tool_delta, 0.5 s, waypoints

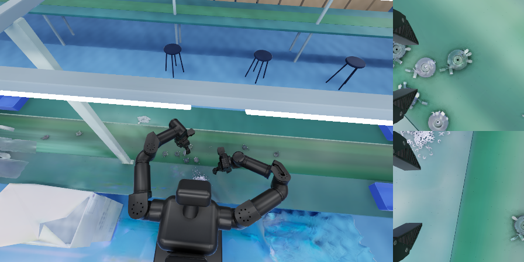R 226 1257 408, 0 100 1, 99 -1 12, 84. L -67 1274 606, 0 100 0, 65 0 -76, 71. Camera 1339, 2 85 53, 100 -3 0

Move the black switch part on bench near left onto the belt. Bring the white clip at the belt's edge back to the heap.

R499516497501500500501 L494498477500501500514
